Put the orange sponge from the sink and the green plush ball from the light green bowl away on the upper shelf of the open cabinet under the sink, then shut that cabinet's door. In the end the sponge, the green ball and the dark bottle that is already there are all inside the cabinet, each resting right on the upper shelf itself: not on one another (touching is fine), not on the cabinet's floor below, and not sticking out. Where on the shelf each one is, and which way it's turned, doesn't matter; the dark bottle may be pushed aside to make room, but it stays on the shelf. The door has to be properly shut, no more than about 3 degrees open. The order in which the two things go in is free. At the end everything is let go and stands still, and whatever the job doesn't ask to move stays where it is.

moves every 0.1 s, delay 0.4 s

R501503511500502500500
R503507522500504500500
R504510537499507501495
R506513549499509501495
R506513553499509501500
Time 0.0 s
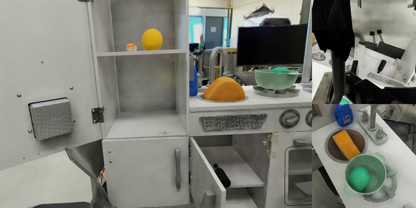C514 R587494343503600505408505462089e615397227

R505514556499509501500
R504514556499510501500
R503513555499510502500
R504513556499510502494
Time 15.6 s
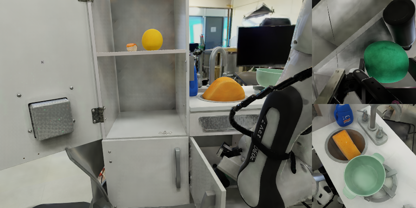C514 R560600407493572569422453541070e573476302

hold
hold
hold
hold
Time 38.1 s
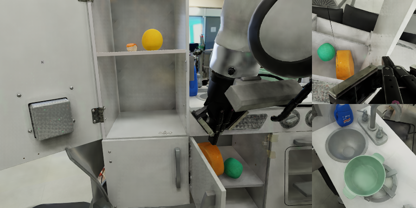C514 R531555360489595530406500466000e584416274

R501503504e495502500
R499503503e494502500
R498502502
R497501502
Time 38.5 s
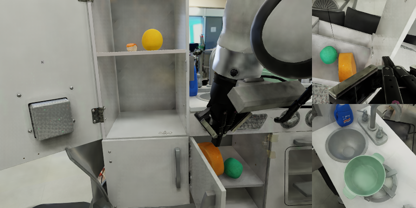C514 R533555360490595529405500468000e584416274

R498500503
R499499504
R499499503
R499500502
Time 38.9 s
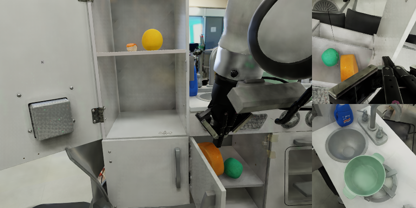C514 R533556360490595528404499471000e583417274

hold
hold
hold
hold
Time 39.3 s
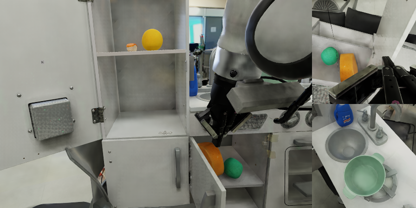C514 R533556361490595529405500470000e583417274

hold
R487500495499502500500
R474500490498503499500
R462503485497505499500
R456506482495507498500
R456509481495508498500
R471523488497509498500
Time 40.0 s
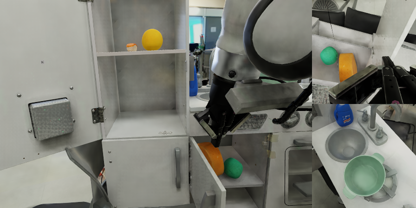C514 R531556360490595529405500469000e582417274

R486536494499510499500
R498541499500510499500
R516536504503508500500
R529527507505507501500
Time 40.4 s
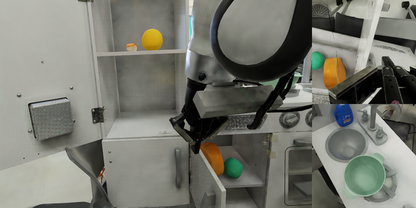C514 R518557355492596526404499473000e575419272

R533518507506505501500
R540509504506504502500
R543503501506503502500
R543501499506503502500
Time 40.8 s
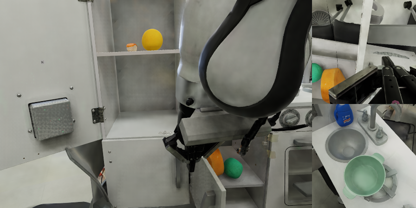C514 R518568354495596527402500480000e569425273

R544500502506502502500
R544501505507502502500
R540502506506502502500
R539503511506502502500
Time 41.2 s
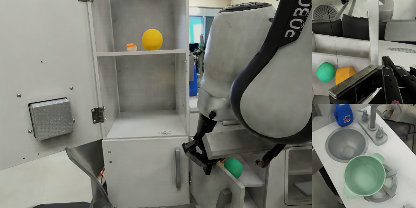C514 R529571358495594534401501483000e567427274

R537504516507502502500
R531504516506501502500
R529505521506501502500
R528505526506501502500
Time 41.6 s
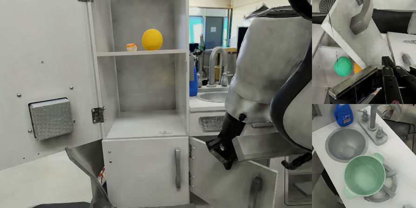C514 R541571362495591541401501486000e567428275

R519504520504500502500
R515505523504500501500
R512505525504499502500
R509505527504499502500
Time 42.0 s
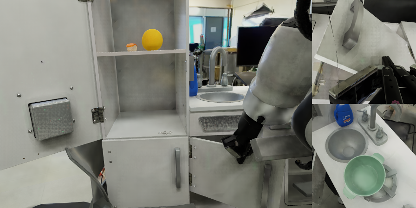C514 R551572369495588548401501488000e566431277

R508505527504499502500
R507505526504499501500
R505505524504499501500
R504505523503499501500
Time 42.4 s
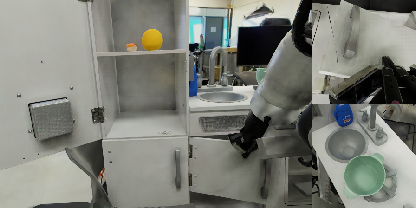C514 R557572376496585553401501490000e566435281

R503505522503500502500
R503505516
R502504510
R501498494499499502514
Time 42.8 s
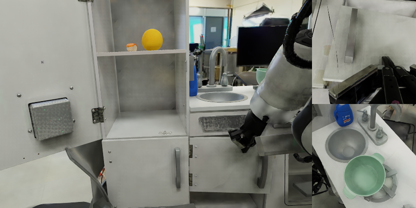C514 R559572384496582557400501490000e566439284

R500490482497499502500
R501474468494498501523
R501457454490497501514
R502440447487497500540
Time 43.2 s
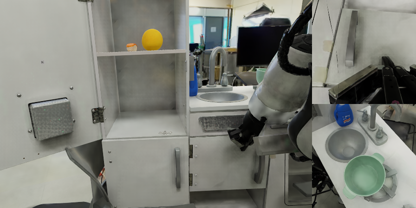C514 R560573387496581558401502490002e566441286

R503428445485497499540
R503441454487497500540
R503446457488497501540
R505452459489497500540
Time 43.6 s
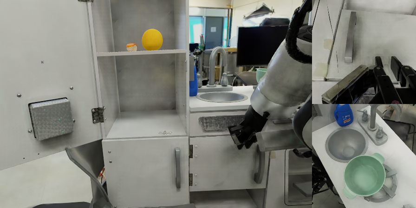C514 R559568384495583556401501489025e569435283

R506467466491497500534
R505478473494497500525
R504489479496498500517e517485485
R504497482497498499508
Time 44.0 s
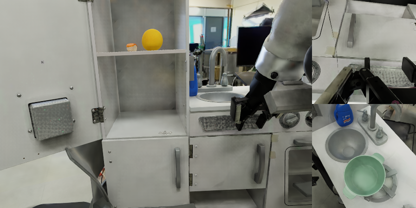C514 R559552376494588547401501487059e581418274

R503500485497499499500
R502499486
R502497489
R501496492
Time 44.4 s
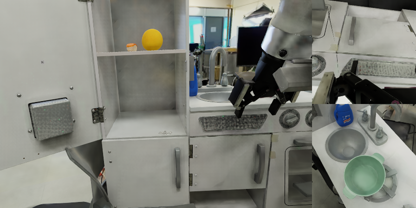C514 R559545372493590544401500485089e589411270

R501496496
R501498498
hold
hold
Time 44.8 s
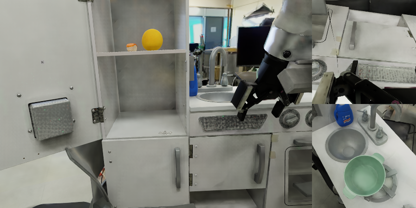C514 R560545369494591542401500485089e590410269

R500502502
R499502502
R499502502
R500502502
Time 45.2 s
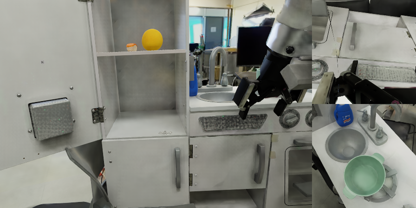C514 R560544368494591542401500485089e591409267

R500502503
R500501503
R500501503
R500501503
R500501503
R499501503
R499501503
R499500502
R499500502
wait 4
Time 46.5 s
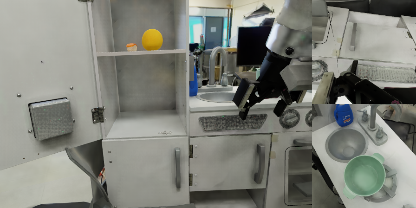C514 R560545368494591541401500485089e591410268

hold
hold
hold
hold
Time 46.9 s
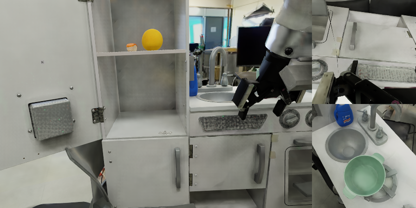C514 R560545368494591542401500485089e591410268

hold
hold
hold
hold
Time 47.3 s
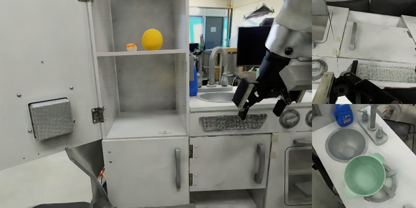C514 R560545368494591542401500485089e591410268

hold
hold
hold
hold
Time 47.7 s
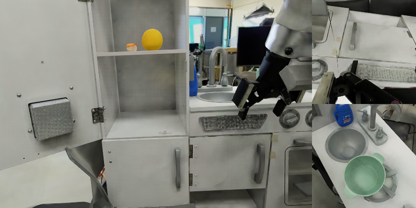C514 R560545368494591542401500485089e591410268

done
